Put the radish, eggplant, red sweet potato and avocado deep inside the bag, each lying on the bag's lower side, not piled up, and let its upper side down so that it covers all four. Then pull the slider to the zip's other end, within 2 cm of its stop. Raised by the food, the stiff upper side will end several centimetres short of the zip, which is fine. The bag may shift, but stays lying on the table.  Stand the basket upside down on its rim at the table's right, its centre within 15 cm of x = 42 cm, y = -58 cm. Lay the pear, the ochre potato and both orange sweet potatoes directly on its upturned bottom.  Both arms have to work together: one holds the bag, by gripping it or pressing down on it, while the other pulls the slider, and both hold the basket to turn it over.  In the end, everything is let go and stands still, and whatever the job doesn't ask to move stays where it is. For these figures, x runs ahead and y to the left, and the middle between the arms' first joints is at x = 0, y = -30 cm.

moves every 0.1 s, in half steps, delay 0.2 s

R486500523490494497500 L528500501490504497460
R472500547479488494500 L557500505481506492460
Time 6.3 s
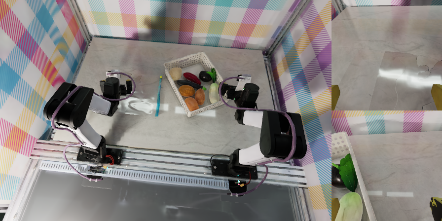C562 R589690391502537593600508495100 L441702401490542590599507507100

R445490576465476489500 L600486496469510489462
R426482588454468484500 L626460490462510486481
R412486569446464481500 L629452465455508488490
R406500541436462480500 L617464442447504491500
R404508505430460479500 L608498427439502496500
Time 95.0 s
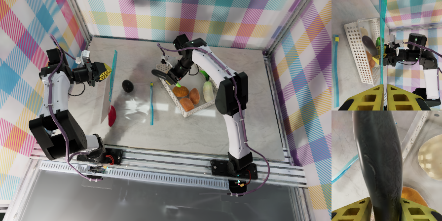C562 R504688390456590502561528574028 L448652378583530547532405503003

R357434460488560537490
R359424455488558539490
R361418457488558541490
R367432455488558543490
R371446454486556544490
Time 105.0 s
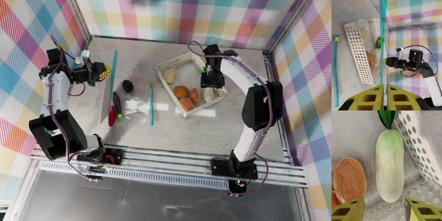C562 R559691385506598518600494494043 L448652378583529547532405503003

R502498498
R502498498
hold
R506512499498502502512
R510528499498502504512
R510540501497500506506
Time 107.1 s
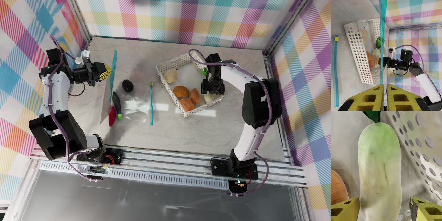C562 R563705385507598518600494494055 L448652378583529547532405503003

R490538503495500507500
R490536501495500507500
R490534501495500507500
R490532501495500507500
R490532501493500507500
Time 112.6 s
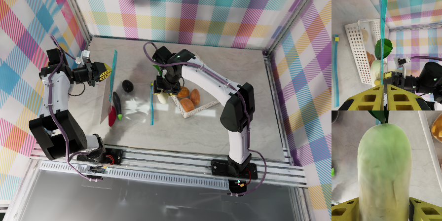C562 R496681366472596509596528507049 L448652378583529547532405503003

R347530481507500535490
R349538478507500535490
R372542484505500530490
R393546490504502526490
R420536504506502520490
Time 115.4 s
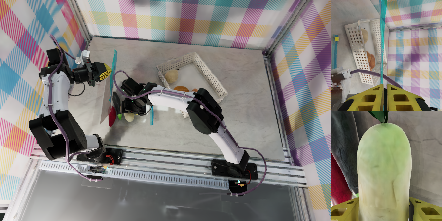C562 R458709358452588508588547509049 L448652378583529547532405503003

R499490508
R499490508
R499490506
R499490506
R499490506
R499490506
R499490506
R499490506
R499490506
R499490506
R499490506
R499490506502500502517
R499490506502500502517
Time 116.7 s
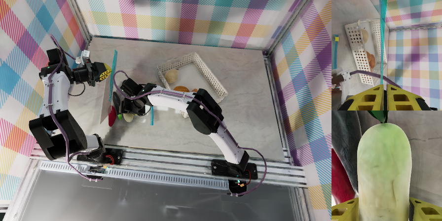C562 R458708358452587508588547509049 L448652378583529547532405503003

R499490506502500502515
R499490506
R499490506
R498490504
R504480504
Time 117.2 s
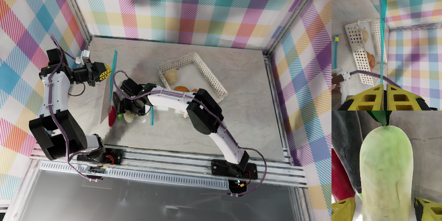C562 R458708358452587508588548509064 L448652378583529547532405503003

R510470503
R524448500
R536428497
R558404500504494500500
R581392504506488497500
R613404525507470491500
R636422539511454485500
R649444544512438483500
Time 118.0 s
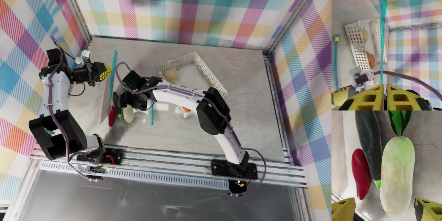C562 R463691362448584512585550515064 L448652378583529547532405503003

R649446542515428485500
R646448534515420489500
R643450528517414490500
R643468524517412492500
R643490522515410492500
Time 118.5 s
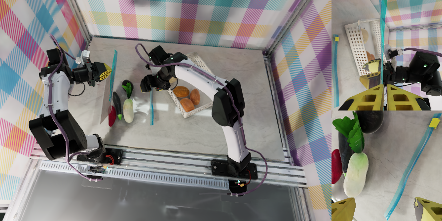C562 R491683380453588507580539547064 L448652378583529547532405503003

R640520519511410491500
R634546519509410491500
R615568509501418492500
R596572499497426494500
R569556487496440498500
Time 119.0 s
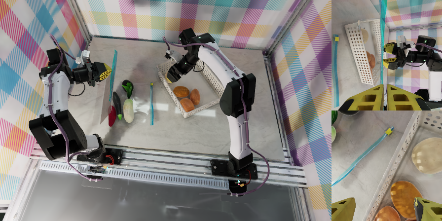C562 R519683395457590503552523582064 L448652378583529547532405503003

R552540481494450501500
R536528476492462503500
R528524477488470503500
R522524474486480503500
R515522472484484504500
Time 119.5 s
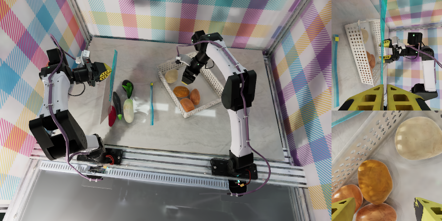C562 R530689399460592497529516594064 L448652378583529547532405503003

R511518467482490504500
R507518467480492504500
R507518465480496504500
R507518465478496504500
R507518467478498504500
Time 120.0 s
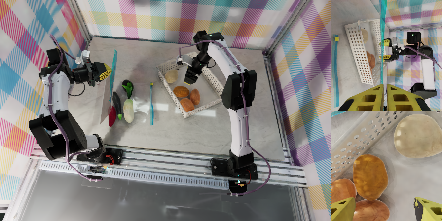C562 R531690399460592497524514596064 L448652378583529547532405503003

R505518467478498504500
R505518465478498504500
R505518465478498504500
R505518465478498504500
R505518465478498504500
R505518465478498504500
R503516468480498502500
R501514474484498502500
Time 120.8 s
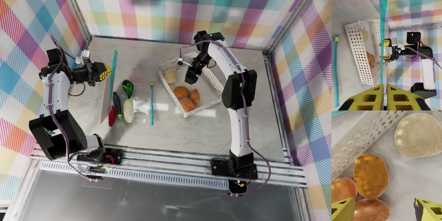C562 R531690398459591495524516596064 L448652378583529547532405503003

R500508482490498501500
R501504486494500501500
R501504488
R501504490
R501502490
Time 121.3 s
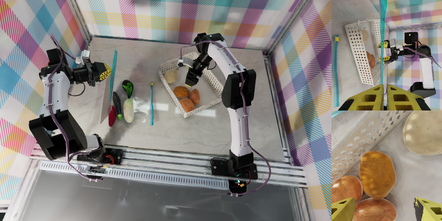C562 R532692396459591490523521595064 L448652378583529547532405503003

R499500492
R501500492
R501500492
R501500492
R501500492
R501500492
R501500492
R501500492496500500524 L520512500501500514499
R501500492496500500524 L540522500501502528499
R501500492496500500512 L555534503500500540499
R501502494 L551540507500496546499
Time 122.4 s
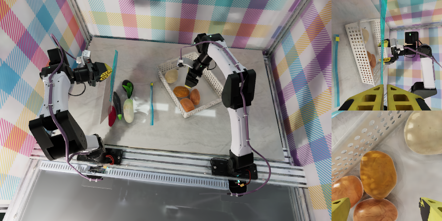C562 R532692396459591489523522595087 L451653378583533545536407502003

R501502494 L542548514501490548499
R501502494 L536554519501486550499
R501502494 L532556521501484552499
R501502494 L528558523503484552499
R501502494 L524558524503484554499
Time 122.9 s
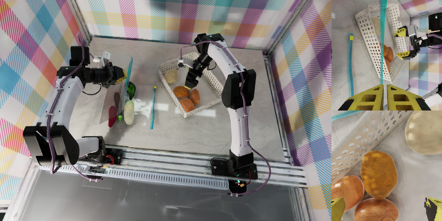C562 R532692396459590489523522595087 L466661376573556540561421499003

R501502494 L521560526505482554499
R495512490492500501500 L519566530505482554499
R491524489486502501500 L517566534505482554499
R485534485482504504500 L511564535507482554499
R483544486480504504500 L510560537509482551499
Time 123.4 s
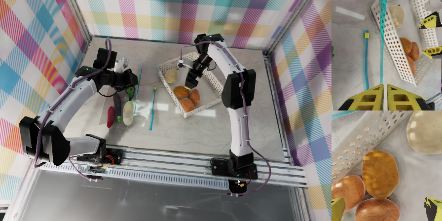C562 R532693395458590487523524594087 L475672374553576538583444497003

R479542486482504504500 L506550538511482551499
R476540484484504504500 L506542540513482551499
R474542484488506501500 L504536540515484551499
R473544489492504501500 L499538536513486551499
R472532499 L491524529512486539499
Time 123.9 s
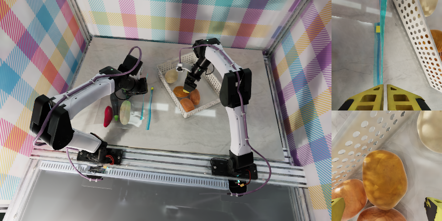C562 R530700392457587478524535591087 L481686375527588538596472497003

R468526505 L488524525510488537499
R470528505 L490522521509490535499
R472530503 L494524521507490535499
R476522504 L492516519507492527499
R477518508506502501500 L490512519508492523499
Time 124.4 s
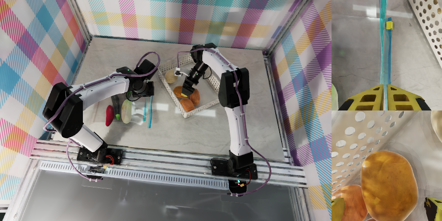C562 R528706389457587475524538589087 L482693376508591540600493498003

R477516508506502501500 L489512515506492522499
R476516506 L491514515506494524499
R475512506 L493514515506494524499
R475512506 L493514515506494524499
R476510506 L495514513504494524499
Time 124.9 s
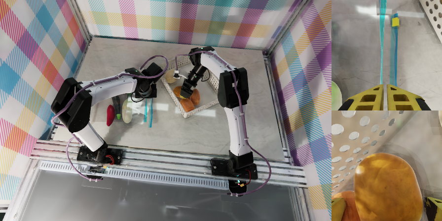C562 R527709389457587475524538589087 L482696377498591541600502498003

R478508506 L493510513504494518499
R481504508 L493506511505494514499
R481502508 L491502509505496510499
R483502508 L493502509503496510499
R483504508 L491502509503496510499
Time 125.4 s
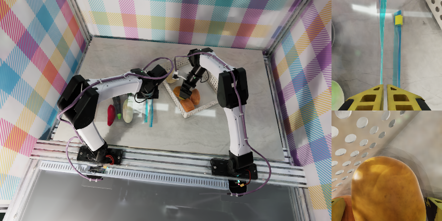C562 R526710389457587476524537589087 L483698377493590542600508499003

R483504508 L493502509503496510499
R483504508 L493502509503496510499
R483504508 L493502509503496510499
R483502508 L493502509503496510499
R483504508 L493502509503496510499
R484502506 L493500509505496508499
R486504505 L493498507505498506499
R486504503 L495496507
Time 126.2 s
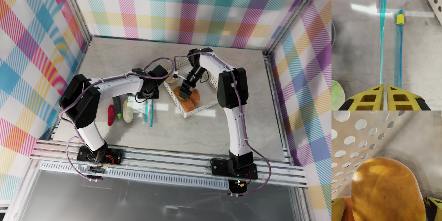C562 R526710389456587476526538589087 L482698378490590542599511500003

R486502503 L497496506
R486502503 L497496506
R486502503 L497496506
R486504503 L497496506
R486504503 L497496506
R486502503 L497496506
R486504503 L499496506
R486504503 L499496506
R486504503 L498496504
R486504503 L500496504
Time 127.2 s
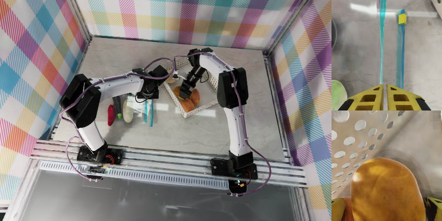C562 R526710389456587476526538589087 L482698378489590542599512500003

R486502503 L500498504
R486502503 L500498504
R486504503504498502460 L500498504502498500517
R486502503504498502460 L500498504502498500517
R490500501502498500460 L500498504502498500512
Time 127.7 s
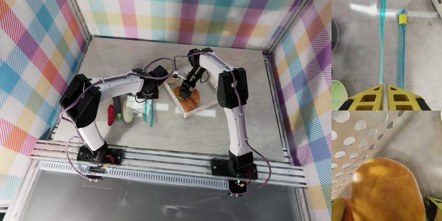C562 R525710390456587477525537590068 L482698378489590543599513500006

R494500503502500500460 L502498504
R494500503502500500460 L502498504
R494500503502500500460
R496500502 L504488496
R496500502 L503476490
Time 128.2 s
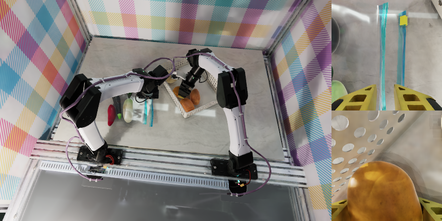C562 R525711389456587477525536590064 L482698378488590543599513501018

R503484506 L495458486
R509470511506500501490 L483446486
R524442518511500505490 L455434494502502502500
R537414527515500507490 L432422503
R547372530521500510490 L427424509504502502500
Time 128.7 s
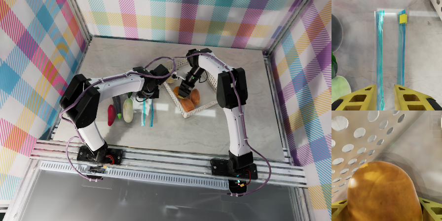C562 R525711389456587477525536590064 L481694376487590542599514500018

R555334531529502511490 L429436511
R584334518527516507490 L450452505502506504500
R607348504520530504490 L462464502502508502500
R632382489512542499490 L476470500502508500500
R645418478502550496490 L482474502502506498500
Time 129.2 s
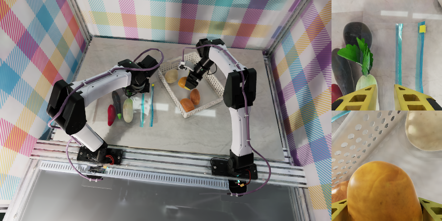C562 R534694395452587489529527592064 L471685378485589543599516502018

R644442468497556492490 L490478501502504498500
R641448464499560490490 L492478501504504496500
R641448458503562490490 L494478501504504496500
R643446458507564487490 L494480501504504496500
R640454450509566485490 L494480501504502496500
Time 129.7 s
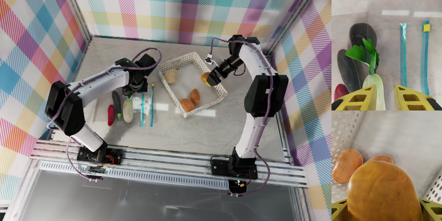C562 R563682389452588505561529574064 L469684378484589543598518500018

R637462441506568483490 L494480501503502494500
R630472429506570483490 L494480501503502494500
R627476423506572483490 L494480503503502494500
R618484414504574483490 L494480501503502494500
R614488409504576483490 L494480503503502494500
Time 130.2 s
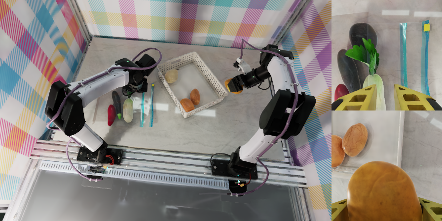C562 R588679373462590522587528540064 L469684378484589542598518500018

R603500402504578483490 L494480501503502494500
R596506394504580482490 L494480501503502494500
R584522393504582482490 L496480500503502494500
R578534396504582482490 L494480501503502494500
R565566419502568482490 L496480500503502494500
